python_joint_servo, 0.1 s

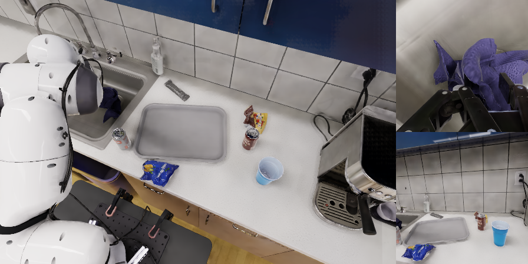R joints 20 50 21 -92 -27 146 87, 567 459 169, 12 11 -99, 57 81 16, 39. Camera 86 -300 1003, 49 21 -84, 39 -92 0
arm.servo_j([0.351, 0.874, 0.371, -1.597, -0.466, 2.553, 1.515])
arm.gripper.move(0.039)

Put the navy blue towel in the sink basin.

arm.servo_j([0.452, 0.918, 0.302, -1.579, -0.516, 2.593, 1.627])
arm.gripper.move(0.000)
